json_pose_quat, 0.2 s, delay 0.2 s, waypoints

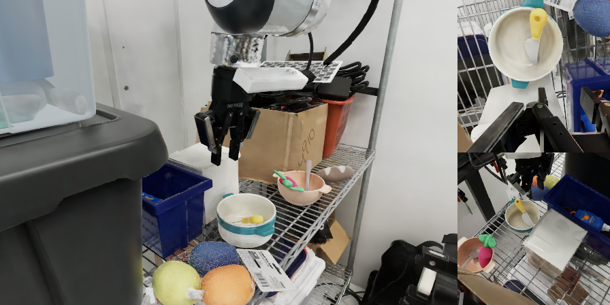R 695 -6 182, 10 5 -99, 8 100 6, 43. Camera 350 344 380, 65 -67 -36, -73 -69 -1
{"arm": {"position": [0.695, -0.006, 0.182], "rotation": [0.049, 0.040, 0.998, 0.028], "gripper": 0.043}}

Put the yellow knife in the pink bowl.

{"arm": {"position": [0.642, -0.026, 0.186], "rotation": [-0.001, 0.100, 0.995, 0.003]}}
